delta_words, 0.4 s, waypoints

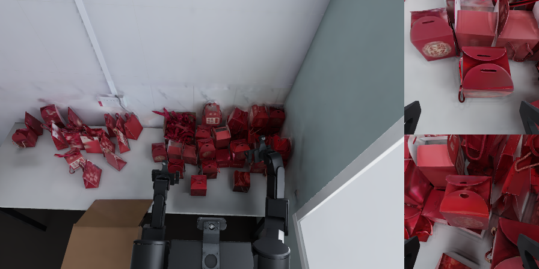R 305 1131 684, -37 66 65, 92 16 36, 99. L -164 1217 593, 5 65 76, 100 0 -7, 99. Camera 1385, 2 82 57, 100 -2 0

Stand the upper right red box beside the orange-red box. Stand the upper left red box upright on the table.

R left 27 down 30 away 32 tipnear 10 tipright 4 open 1 L right 119 up 47 away 32 tipaway 1 ccw 2 tipright 3 open 1
